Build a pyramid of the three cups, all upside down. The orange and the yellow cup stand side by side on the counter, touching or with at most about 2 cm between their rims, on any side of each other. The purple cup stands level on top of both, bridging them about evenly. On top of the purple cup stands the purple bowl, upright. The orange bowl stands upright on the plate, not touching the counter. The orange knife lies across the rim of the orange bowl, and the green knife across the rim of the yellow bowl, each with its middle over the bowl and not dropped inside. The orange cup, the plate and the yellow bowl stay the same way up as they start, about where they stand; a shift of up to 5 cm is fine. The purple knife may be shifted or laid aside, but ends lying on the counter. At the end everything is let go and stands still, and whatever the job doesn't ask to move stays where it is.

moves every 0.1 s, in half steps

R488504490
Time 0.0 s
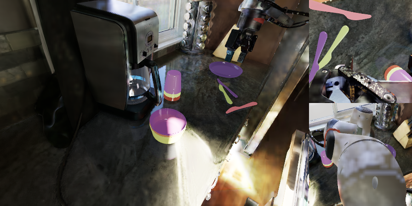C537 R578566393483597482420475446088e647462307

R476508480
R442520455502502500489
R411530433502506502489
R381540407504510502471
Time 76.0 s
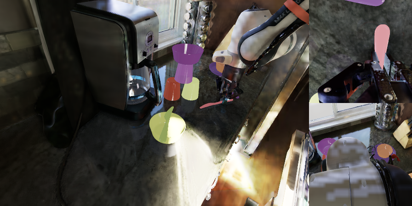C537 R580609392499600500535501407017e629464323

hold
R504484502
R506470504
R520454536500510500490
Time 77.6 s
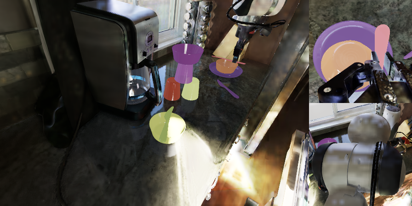C537 R612588456500600501441500419017e620475345

R535546598500524498490
R517546560500512500490
R504538534500506502490
R500518520
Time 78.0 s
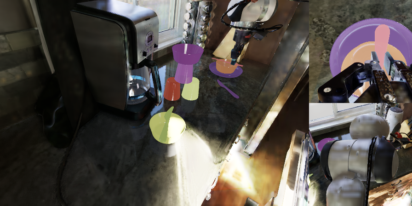C537 R615596464502600499435501424017e616482354

R500502516
R502494514502502504490
R504494510502502504490
R504496510
R504496510
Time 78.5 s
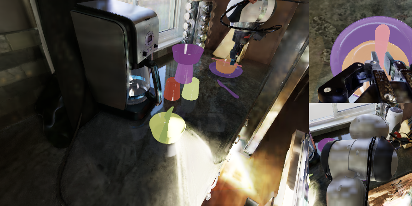C537 R615596465502600500435501424017e615483355

R502496508
R502498506
hold
hold
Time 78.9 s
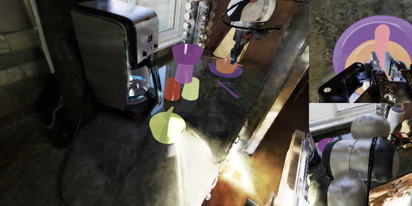C537 R615596466500600500434500425017e616483355

hold
hold
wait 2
R500500500500500500515
R502500500500500500515
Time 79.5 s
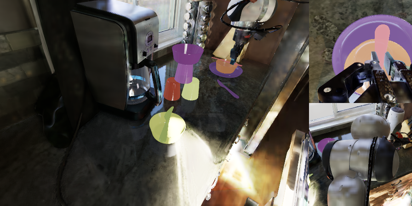C537 R615596466500600500434500425020e616483355

R502500500500500500515
R502500500500500500508
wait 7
R500482500
R500466500
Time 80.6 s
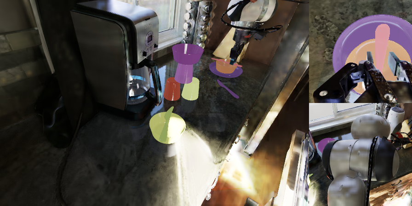C537 R615595466500600500434500425032e616483355

R504430482500500500540
R506400462500500500540
R508388450500500500540
R503388444498500500540
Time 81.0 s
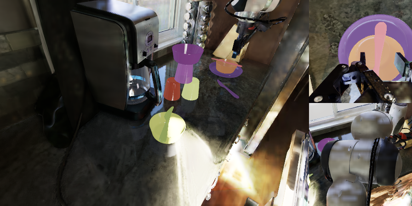C537 R616584466499600501435501424056e618479352

R502416446498502500536
R502442454498504498527
R502472462498504496518
R502490468498506496509
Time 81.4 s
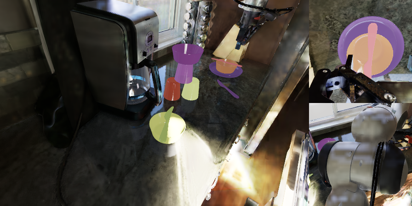C537 R616575463498600502436500423088e622475347

R500498470498506496500
R502498472498504496500
R502496474498504496500
R502494476
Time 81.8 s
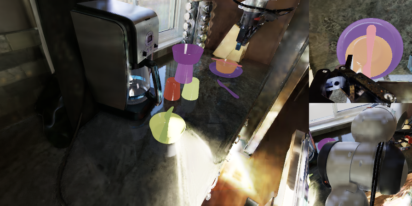C537 R616575462499600501435500424088e622475346

R500492478
R498494484
R500494490
R502498496
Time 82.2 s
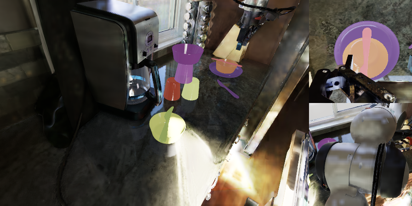C537 R616574459500600500434500424088e622473344

hold
R502502504
R500502504
R500502506
R500502506
R498502506
R498502506
R500502506
R500502506
R498502506
R500502506
R500502506
R500502506
R498502504
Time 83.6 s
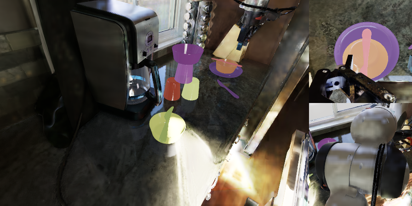C537 R616574459500600500434500425088e623473344

R500500504
hold
hold
hold
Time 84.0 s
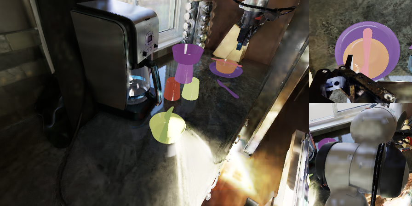C537 R616574460500600500434500425088e622473344

hold
hold
hold
hold
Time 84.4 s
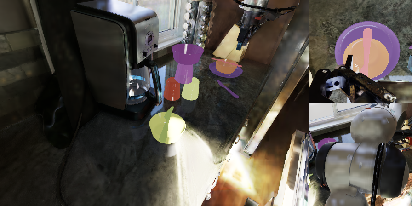C537 R616574460500600500434500425088e622473344

done
